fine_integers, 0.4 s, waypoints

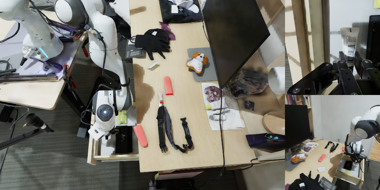R 391 -378 -125, -14 -2 -99, 97 20 -15, 19. Camera 638 -613 919, -8 44 -89, 98 18 0
39052,-37803,-12529,-19200,-23570,1669,1881

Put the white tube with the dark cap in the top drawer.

39288,-39326,-17919,-19188,-23772,1620,3
